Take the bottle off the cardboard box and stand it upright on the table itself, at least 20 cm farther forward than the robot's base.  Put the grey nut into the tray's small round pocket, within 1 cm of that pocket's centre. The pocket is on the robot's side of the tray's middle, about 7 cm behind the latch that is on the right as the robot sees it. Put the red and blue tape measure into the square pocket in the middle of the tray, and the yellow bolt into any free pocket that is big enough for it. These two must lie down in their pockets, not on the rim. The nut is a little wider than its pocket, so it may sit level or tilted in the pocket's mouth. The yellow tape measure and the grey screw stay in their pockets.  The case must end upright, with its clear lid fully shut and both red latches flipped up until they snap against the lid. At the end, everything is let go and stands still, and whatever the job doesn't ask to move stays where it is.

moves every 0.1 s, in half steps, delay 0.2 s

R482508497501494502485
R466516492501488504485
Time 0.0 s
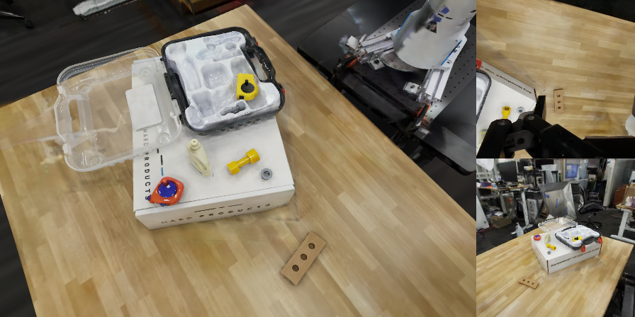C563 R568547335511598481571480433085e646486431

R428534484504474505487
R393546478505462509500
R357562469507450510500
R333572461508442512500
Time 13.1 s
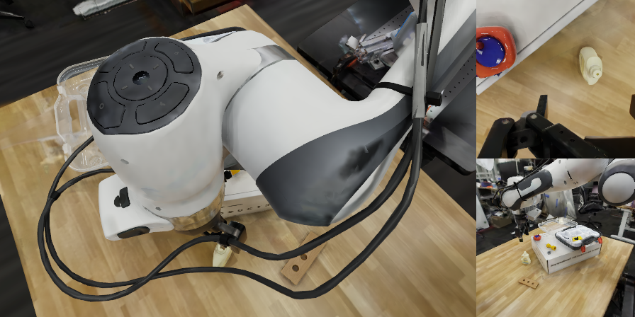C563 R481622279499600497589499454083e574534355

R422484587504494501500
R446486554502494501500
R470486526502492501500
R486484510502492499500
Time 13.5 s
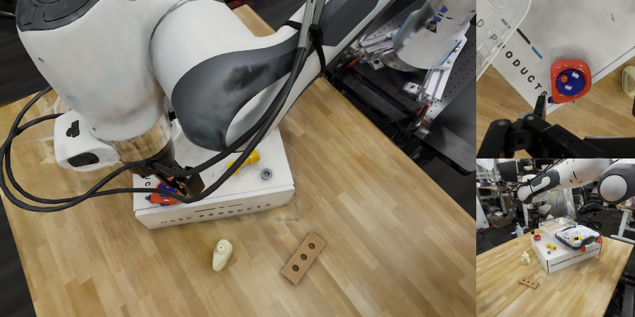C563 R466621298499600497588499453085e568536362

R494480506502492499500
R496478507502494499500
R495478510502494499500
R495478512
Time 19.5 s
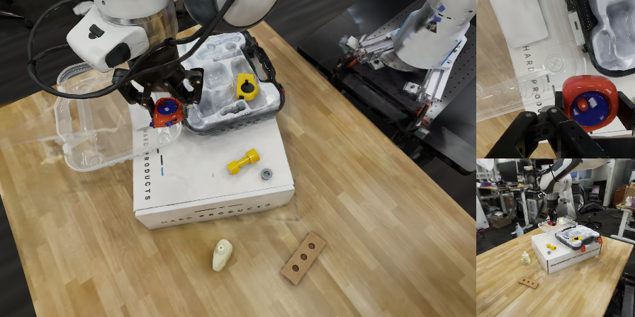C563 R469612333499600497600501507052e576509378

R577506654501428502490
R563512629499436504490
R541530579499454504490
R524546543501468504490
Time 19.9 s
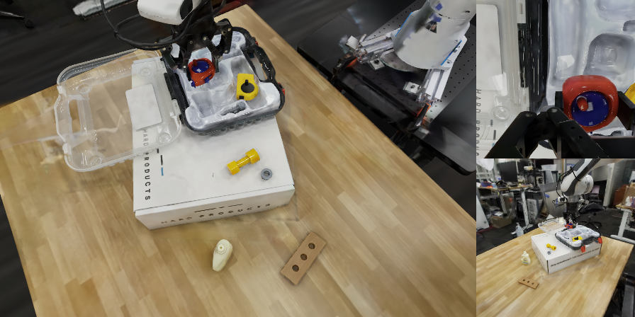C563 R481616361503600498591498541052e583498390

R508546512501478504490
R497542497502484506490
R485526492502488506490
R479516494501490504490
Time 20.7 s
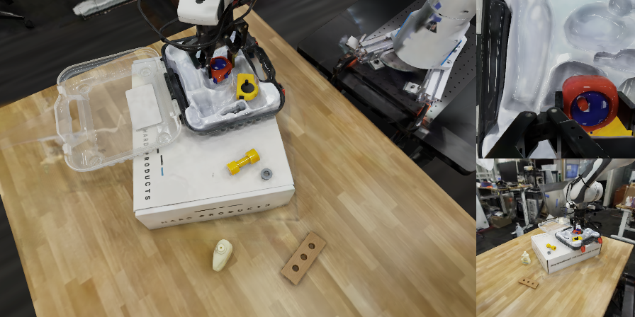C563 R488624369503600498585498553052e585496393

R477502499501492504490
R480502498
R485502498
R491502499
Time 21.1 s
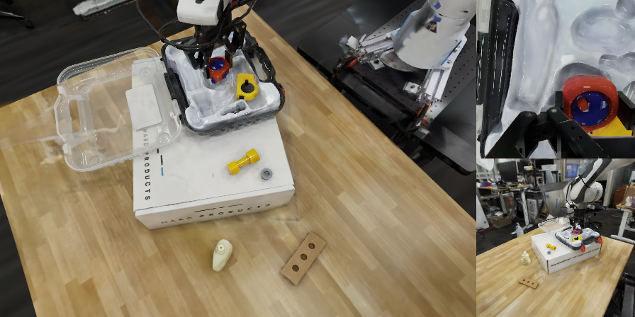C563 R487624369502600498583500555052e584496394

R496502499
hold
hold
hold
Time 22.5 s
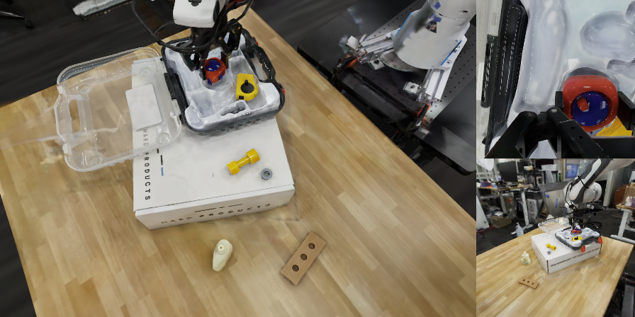C563 R485625368501600499583500556054e583497393

R504478499
R504462499
R513440481
R525424465
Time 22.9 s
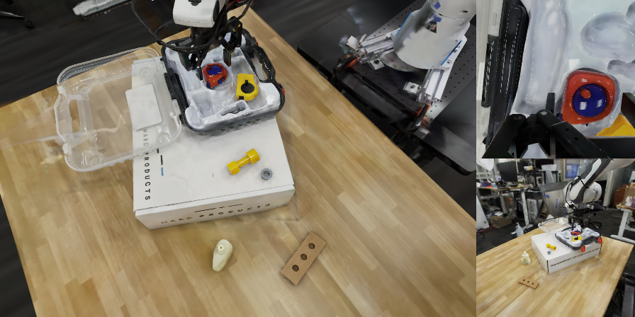C563 R485624368501600498583500556067e583496393

R546436425501502498480
R563452391503502497480
R577476361503502497482
R585494348504502499492
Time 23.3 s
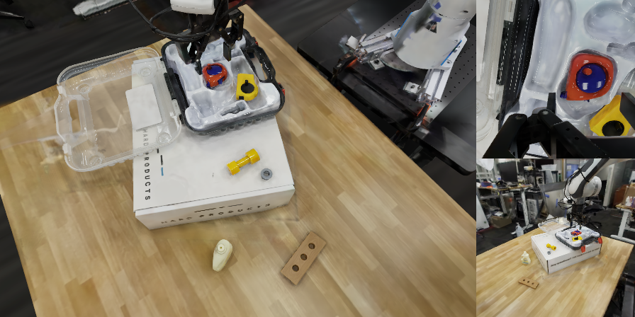C563 R486616363500600498583501556061e587494393

R588510350
R587518354
R583526360
R573534363
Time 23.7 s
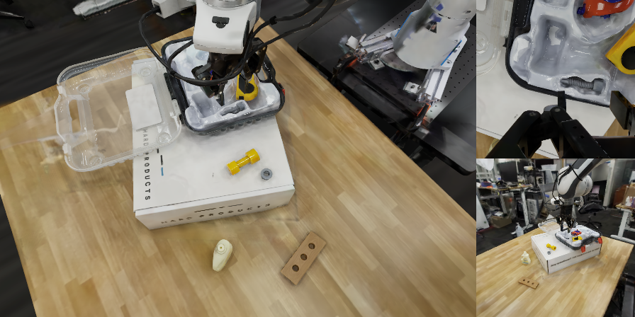C563 R497614339500600498582501557048e591493389

R559540377
R544542390
R525536417
R512528438
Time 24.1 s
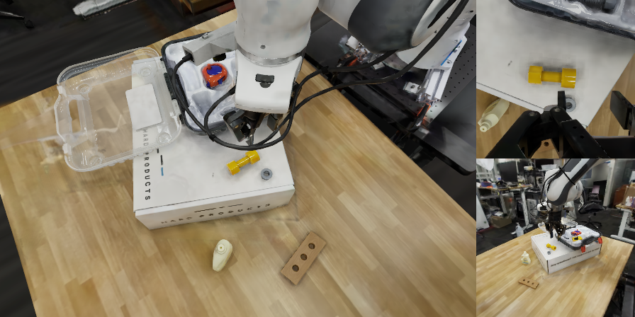C563 R510617319501600499582500557048e593494383

R500520460
R493514477
R491510486
R493508490
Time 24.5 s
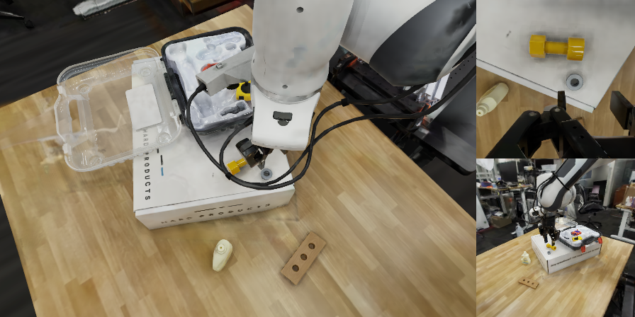C563 R514620311501600499582499557048e592496379

R493508492
R493508492
R495508491
R496508493
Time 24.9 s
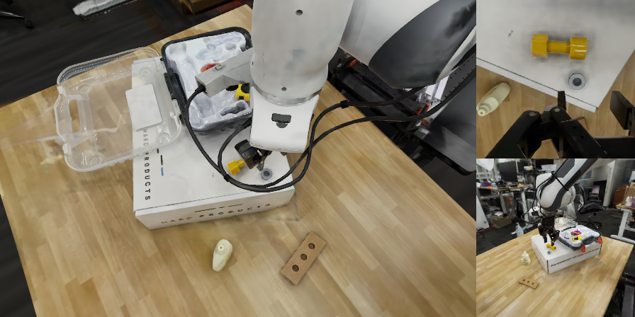C563 R513620310501600499582500557048e592497378

R498504494
hold
hold
hold
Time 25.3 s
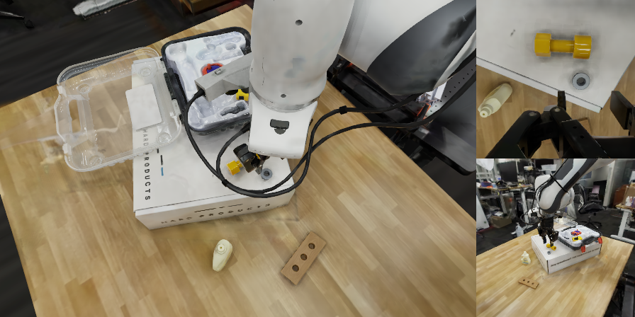C563 R513622309500600499583500556048e591498378

R499498504
R501498504
hold
hold
hold
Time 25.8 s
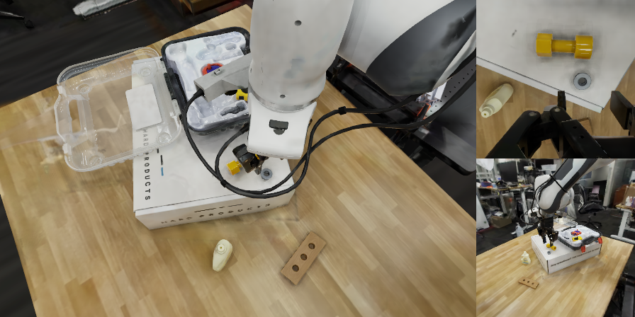C563 R512622309500600499583500556048e591498377

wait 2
R503518503
R503536503
R506564505502500499500
R506588505
R503586503
R501576502
R500548500
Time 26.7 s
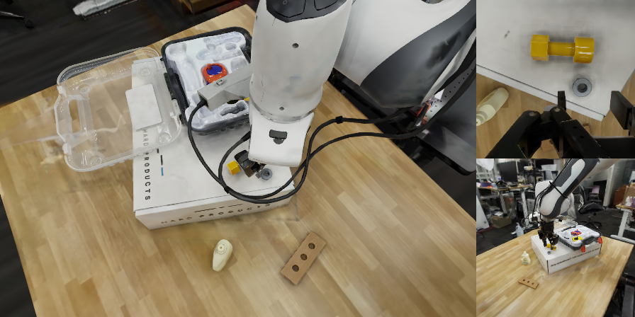C563 R513629309501600500583499556048e589500376

R498524499
R498508499
hold
hold
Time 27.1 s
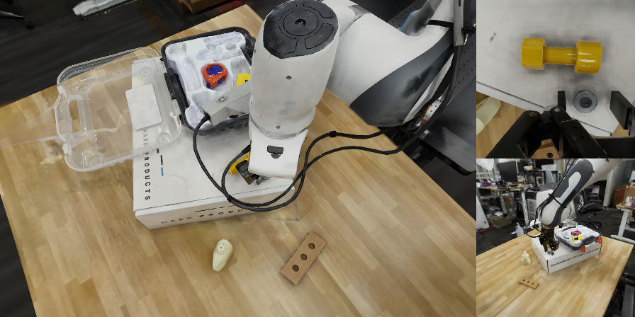C563 R514636310501600501583499556048e586503373

R498500499501500502460
R499500498501500502460
R499500498500500500460
R499500498500500500463
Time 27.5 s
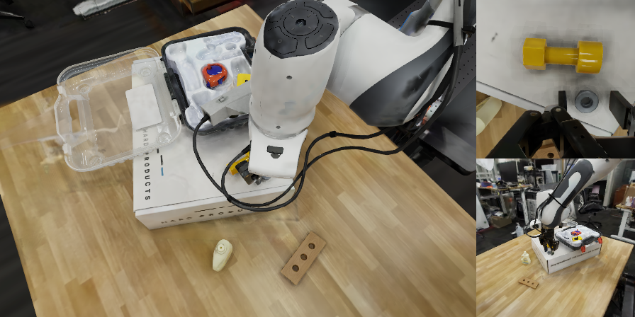C563 R513636310500600500583499556041e586503373

R500502500500500500473
R500502500500500500476
R500502500500500500476
R500502500500500500476
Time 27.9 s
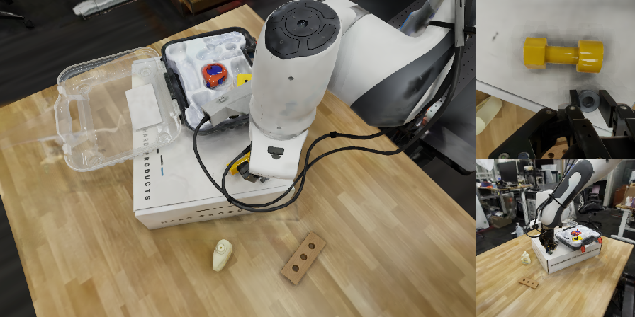C563 R513636310500600501583500556023e587503373

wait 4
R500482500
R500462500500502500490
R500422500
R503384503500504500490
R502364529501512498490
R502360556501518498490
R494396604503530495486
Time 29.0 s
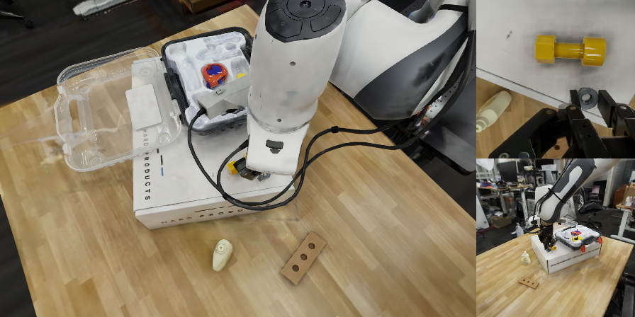C563 R511629308499600499584501555019e588501375

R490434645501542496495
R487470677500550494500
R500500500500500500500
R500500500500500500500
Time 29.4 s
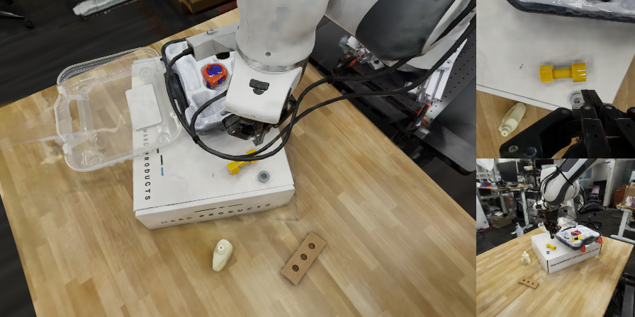C563 R506614321497600500591502541000e594494382

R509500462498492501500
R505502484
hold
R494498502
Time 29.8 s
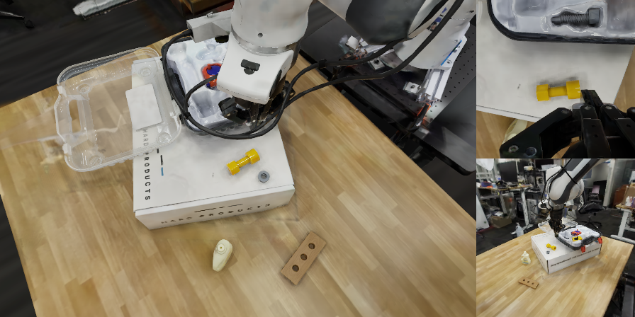C563 R506614324497600501592502538000e594493384

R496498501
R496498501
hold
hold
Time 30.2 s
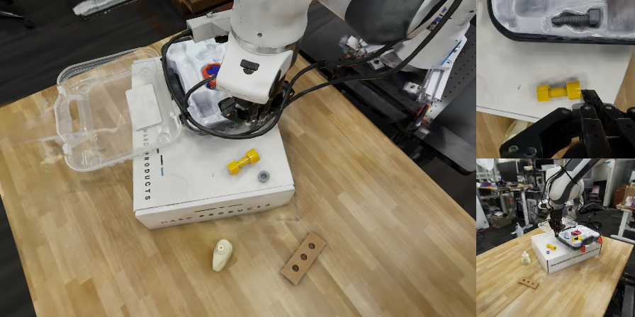C563 R505614324497600501592502538000e594493384

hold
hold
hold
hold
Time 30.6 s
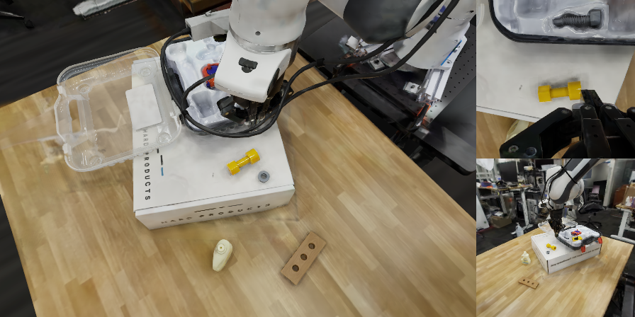C563 R505614324497600500593502538000e594493384

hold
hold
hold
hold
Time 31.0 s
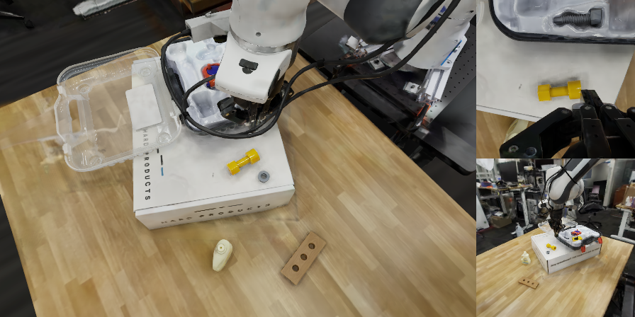C563 R505614324497600500592502538000e594493384

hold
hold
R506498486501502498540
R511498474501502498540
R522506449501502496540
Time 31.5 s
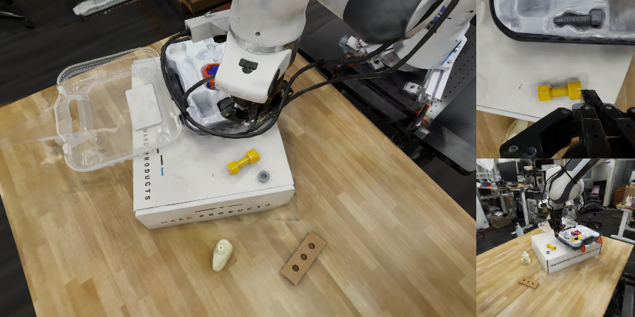C563 R505614324497600500592502539001e594493384

R531516430500502494537
R535530422502504493528
R535542422500506494520
R526542440501506496511
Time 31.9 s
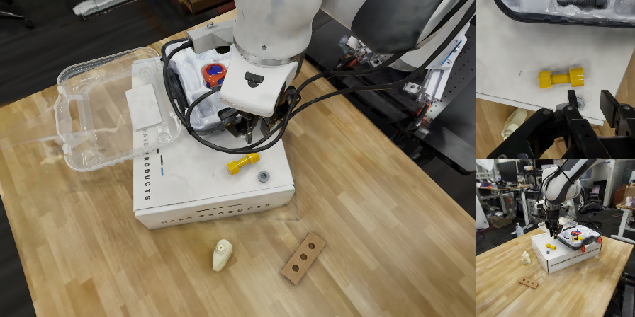C563 R507615318498600500591502541032e593495382

R518536455501506498500
R508522472499508498500
R503510482500508500500
R501502489498508501500
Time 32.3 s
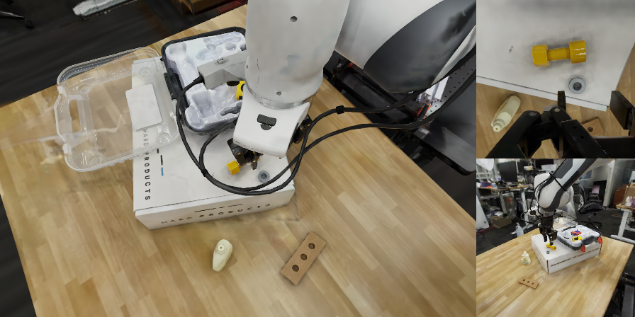C563 R511621309500600501591499541048e591498377

R501498491498506501500
R502498493498506501500
R504498493498506501500
R505500494
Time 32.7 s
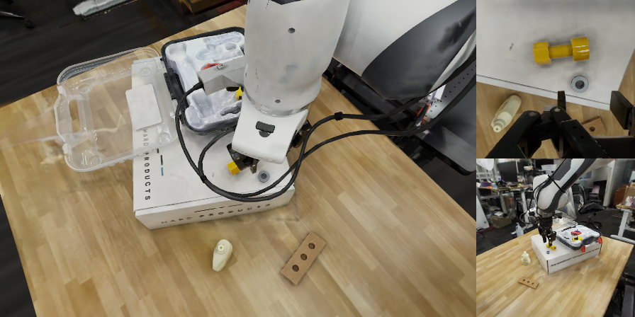C563 R511621309500600501591499541048e590499376

R503500495
hold
hold
hold
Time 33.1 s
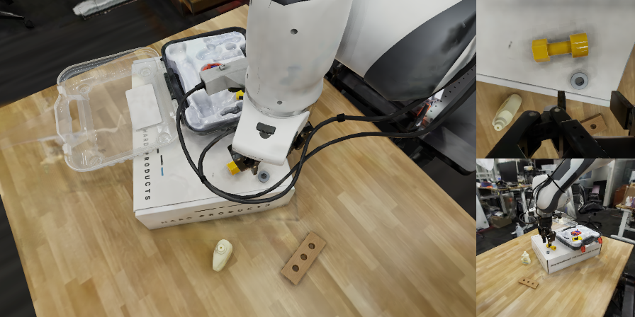C563 R512621308501600500592499539048e590499376

hold
hold
hold
hold
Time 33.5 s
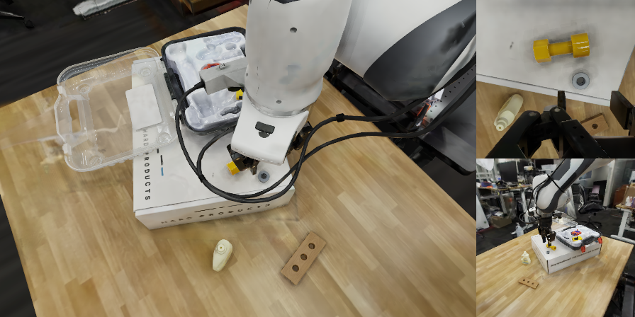C563 R511621308500600500592500538048e590499376

hold
R502520501
R503540503
R503566503
R506586505
R503580503
R502568501
R500540500
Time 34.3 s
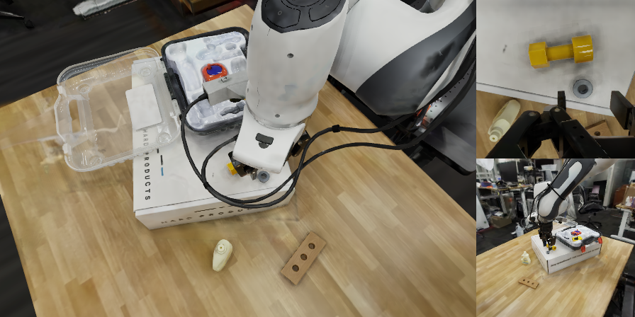C563 R512630308500600500592500538048e588501374

R499516498
hold
R499494496
R499494498
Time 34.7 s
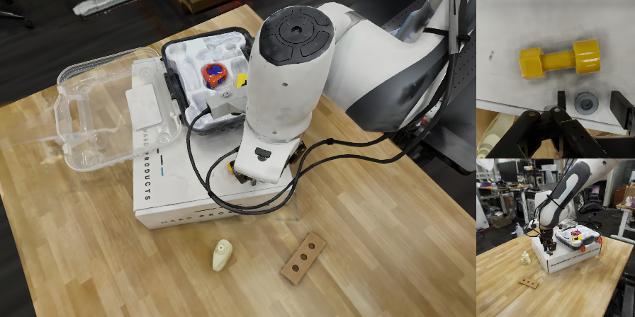C563 R512637308500600501592500538048e586504372

R499494498
R499494498
R499496498
R502496499
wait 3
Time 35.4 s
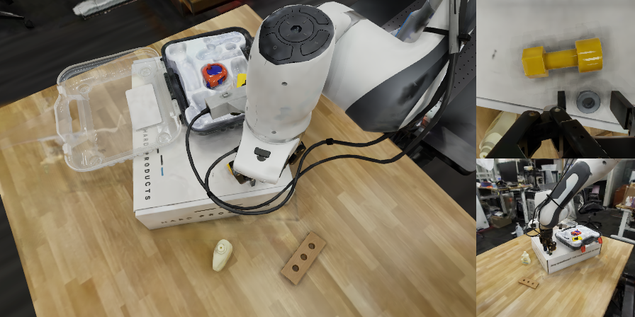C563 R512637308500600500592500538048e586504372

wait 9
R501500504501500498460
R501500504501500498460
R501500502500500500460
R499500498500500500464
R499500498500500500473
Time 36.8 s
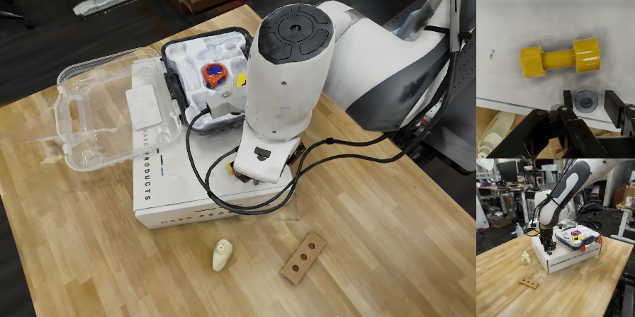C563 R512637308501600500592499538031e586504372

R499500498500500500476
R499500498500500500476
R498500499500500500476
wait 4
R498482499
R500462500
R500422500500502500490
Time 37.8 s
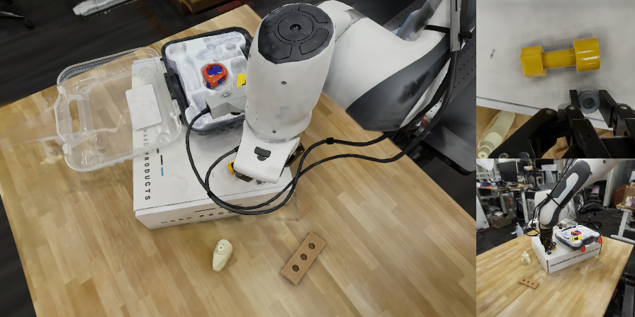C563 R512636308501600500592499538024e586504372

R501390502
R497376524500510500490
R492378549500516500490
R482416600501526502490
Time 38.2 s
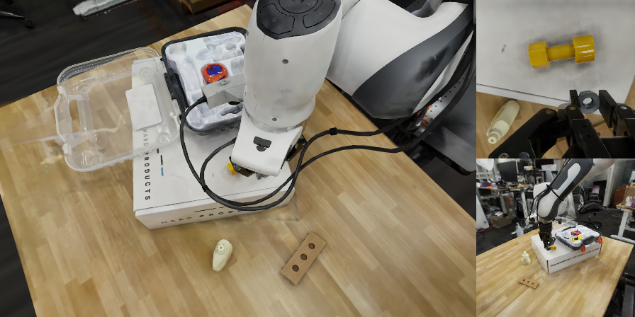C563 R511626308501600500592499538024e588501375

R476456641501536502490
R474490675502544501490
R476506689502548499490
R476508687501548502490
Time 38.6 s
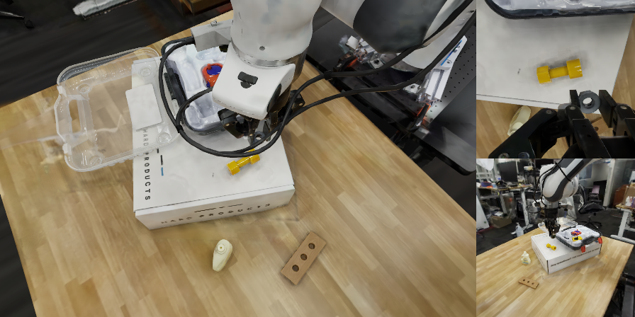C563 R507612320501600500596499528024e593494383

R474504682499548504490
R473500678498546507490
R472500676498546507490
R472500674498544507490
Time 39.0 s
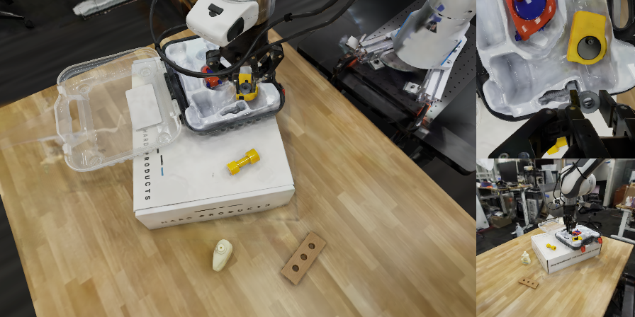C563 R502613349503600502600496507024e595491391

R469500671498544507490
R472514647498538507490
R474526625498532507490
R482546577500520506490
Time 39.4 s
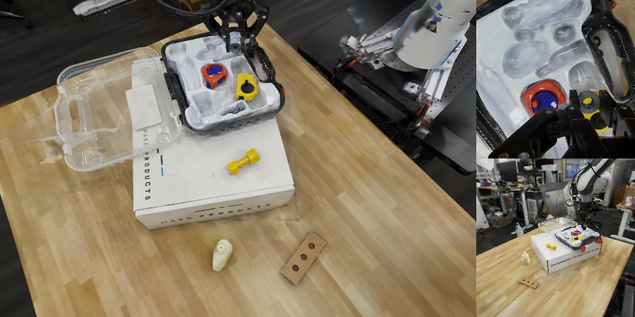C563 R497613377504600501599497486024e596489398

R488560541500512506490
R490566514502506506490
R488564502502502506490
R485548500502500506490
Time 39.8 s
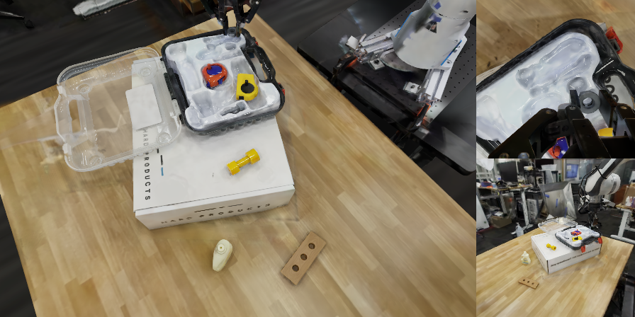C563 R496617390503600499597497475024e595489401

R485532498502500506490
R485518498502500506490
R487512498502500506490
R485510498502500508490
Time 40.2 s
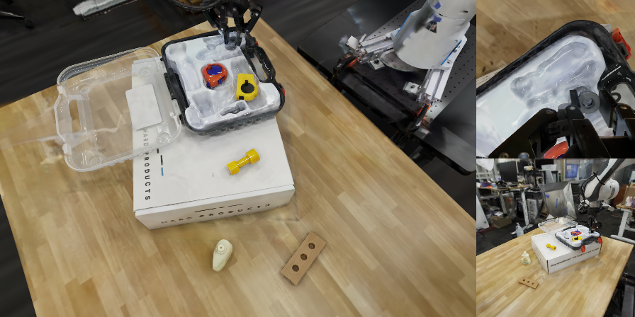C563 R496622390503600500597497474024e592490400

R485510498502500508490
R489510499
R496510499
R499508502
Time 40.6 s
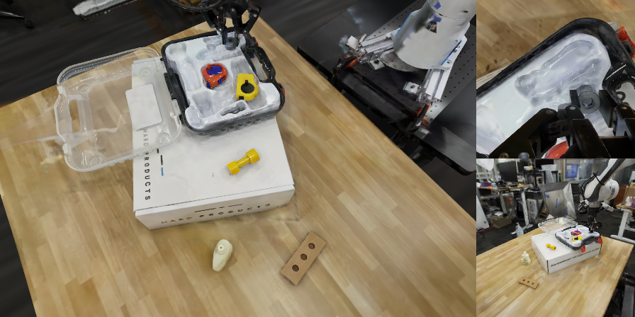C563 R494623390501600500597499474024e591491400

R501504502
R501500504
R501496504
R501496504
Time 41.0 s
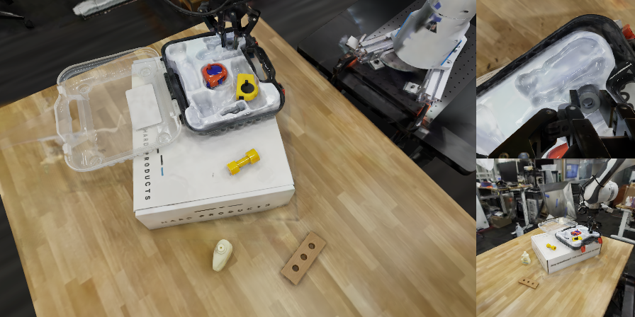C563 R494624390500600500597500475024e591491399

R501498502
hold
hold
hold
